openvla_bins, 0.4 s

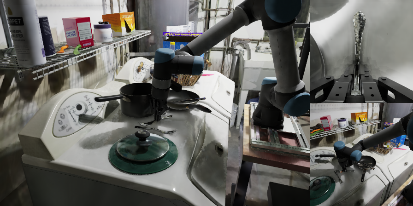R 12 60 1030, -9 87 49, 59 45 -68, 6. Camera 467, 0 -92 -38

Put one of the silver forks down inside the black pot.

134 91 107 101 77 99 0
